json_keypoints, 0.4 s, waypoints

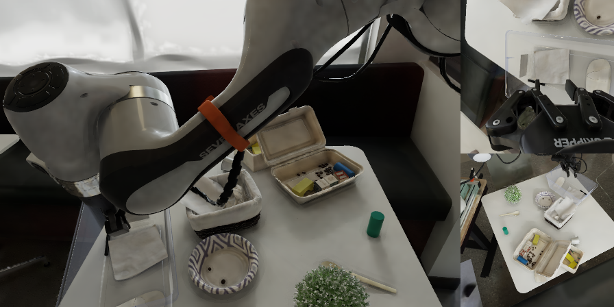R 735 300 169, 33 -22 -92, -81 44 -40, 52. Camera 275 467 581, 56 -61 -56, -77 -64 -8
{"arm": {"points": [695.1, 327.0, 279.5, 763.5, 284.6, 183.6, 705.8, 316.2, 155.2]}}

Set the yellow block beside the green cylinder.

{"arm": {"points": [634.8, 154.1, 288.4, 691.5, 129.5, 179.5, 625.3, 151.7, 163.6]}}
